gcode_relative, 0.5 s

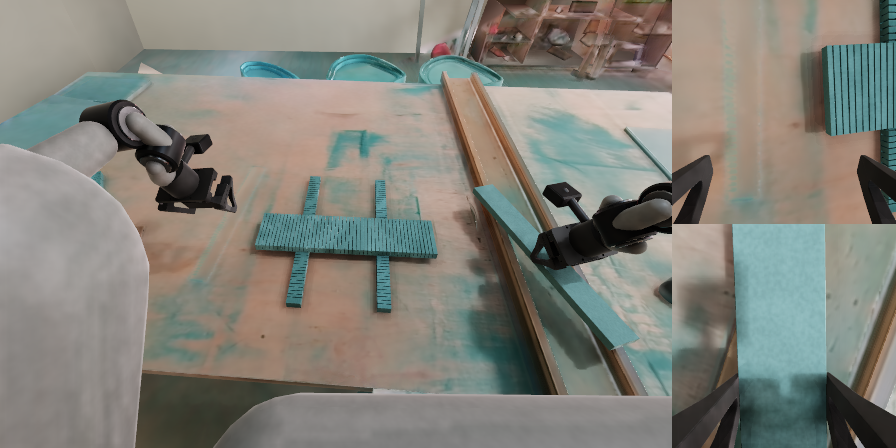R 472 -350 88, 40 10 -91, 26 -97 1, 50. L 550 307 129, 32 -21 -92, -13 -97 18, 90. Base. Camera 66 58 585, 70 0 -72, 1 -100 1

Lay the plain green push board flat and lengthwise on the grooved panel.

T1 G91 G1 X20.7 Y69.1 Z-1.0 A0.2 B0.0 C13.2 S7.8
